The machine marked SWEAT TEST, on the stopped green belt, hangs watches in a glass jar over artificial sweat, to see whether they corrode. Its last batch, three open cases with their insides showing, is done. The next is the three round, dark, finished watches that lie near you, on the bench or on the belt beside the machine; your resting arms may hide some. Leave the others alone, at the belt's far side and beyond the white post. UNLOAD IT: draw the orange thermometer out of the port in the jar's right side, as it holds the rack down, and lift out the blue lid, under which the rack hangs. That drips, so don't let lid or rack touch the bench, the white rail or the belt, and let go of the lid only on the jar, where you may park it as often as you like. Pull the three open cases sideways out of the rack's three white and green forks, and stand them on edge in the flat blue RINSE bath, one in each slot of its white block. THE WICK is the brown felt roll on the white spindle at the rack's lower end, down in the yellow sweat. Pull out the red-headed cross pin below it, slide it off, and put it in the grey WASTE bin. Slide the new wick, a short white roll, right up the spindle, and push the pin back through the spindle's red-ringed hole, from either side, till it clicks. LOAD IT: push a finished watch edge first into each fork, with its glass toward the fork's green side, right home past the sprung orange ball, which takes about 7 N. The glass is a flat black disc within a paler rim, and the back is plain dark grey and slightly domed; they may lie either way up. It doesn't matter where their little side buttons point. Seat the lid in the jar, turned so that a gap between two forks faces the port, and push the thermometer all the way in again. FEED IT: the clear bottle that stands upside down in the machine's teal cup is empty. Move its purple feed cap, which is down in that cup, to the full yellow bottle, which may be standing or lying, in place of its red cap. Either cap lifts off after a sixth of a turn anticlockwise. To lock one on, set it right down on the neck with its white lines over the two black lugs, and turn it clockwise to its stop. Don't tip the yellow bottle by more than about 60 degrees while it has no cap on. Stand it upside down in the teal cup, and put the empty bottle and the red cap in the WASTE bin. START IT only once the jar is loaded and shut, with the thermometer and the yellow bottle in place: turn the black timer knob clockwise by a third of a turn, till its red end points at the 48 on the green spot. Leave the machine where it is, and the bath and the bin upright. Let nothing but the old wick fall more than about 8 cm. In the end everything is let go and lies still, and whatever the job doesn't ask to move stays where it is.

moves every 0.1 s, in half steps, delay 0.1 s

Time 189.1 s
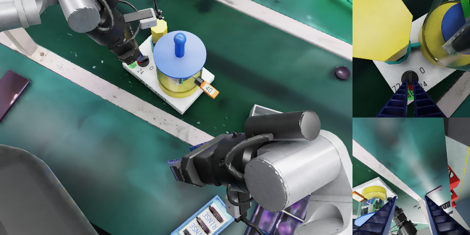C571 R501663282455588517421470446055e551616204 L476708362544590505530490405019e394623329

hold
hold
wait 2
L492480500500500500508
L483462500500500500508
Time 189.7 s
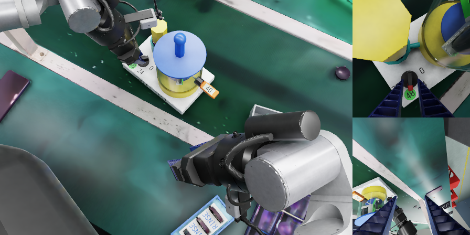C571 R501663282455588517421470446055e551616204 L476707362544590505530490405029e393622329

L476444501500500500525
L472438497500500500521
L479450498500500500521
L483468497500500500510
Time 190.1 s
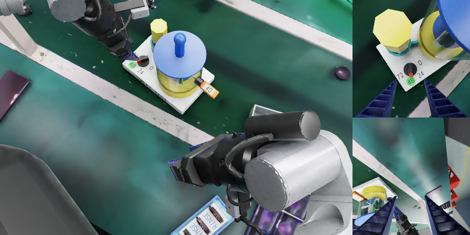C571 R501663282455588517421470446055e551616204 L472696362544590505530491405056e388616330

L492486497500500500506
L496496499
hold
hold
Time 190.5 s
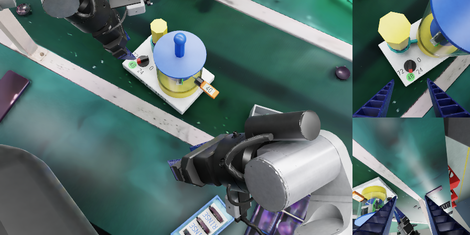C571 R501663282455588517421470446055e551616204 L471694361544590505530491405064e386613330

hold
hold
hold
hold
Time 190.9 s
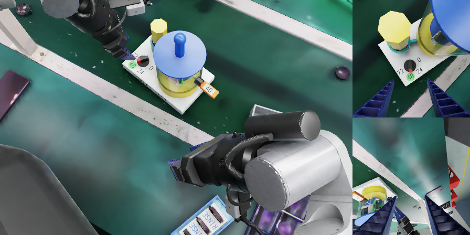C571 R501663282455588517421470446055e551616204 L470694361544590505530491405064e386613330

hold
hold
hold
hold
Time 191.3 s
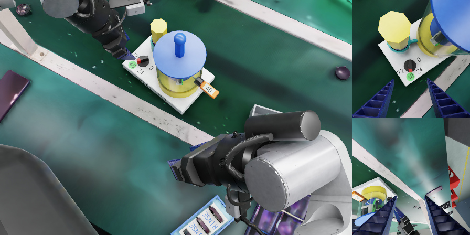C571 R501663282455588517421470446055e551616204 L470694361544590505530491405064e386613330

hold
hold
hold
hold
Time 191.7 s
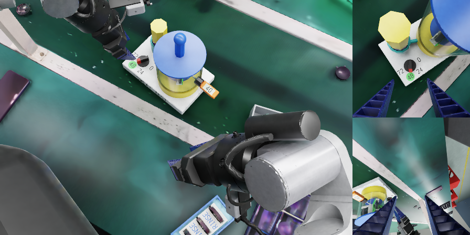C571 R501663282455588517421470446055e551616204 L470694361544590505530491405064e386613330

done
